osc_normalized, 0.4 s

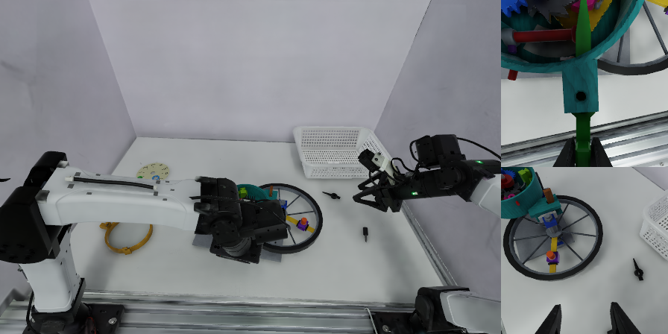R 256 -281 210, 42 61 -67, 82 -57 0, 44. L 122 23 149, 35 -10 -93, -22 -98 2, 10. Camera -174 11 666, 75 0 -66, 2 -100 2

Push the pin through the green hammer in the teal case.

[0.000, 0.000, 0.000, 0.000, 0.000, 0.000, 0.10, -0.010, -0.002, 0.001, -0.009, -0.012, 0.014, 1.00]
